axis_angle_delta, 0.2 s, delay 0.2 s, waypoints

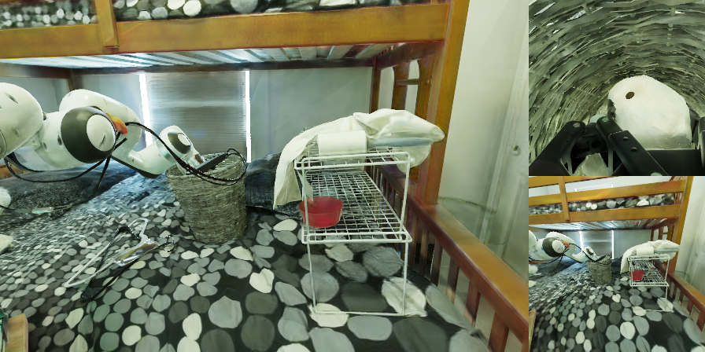R 685 382 92, 31 -51 -81, -94 -4 -33, 58. Camera 219 -483 514, 58 76 -29, 79 -61 -2

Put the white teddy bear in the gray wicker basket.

position: 0.1 0.0 0.0; rotation: 0.67 -0.46 -0.58 0.4; gripper: 2.0
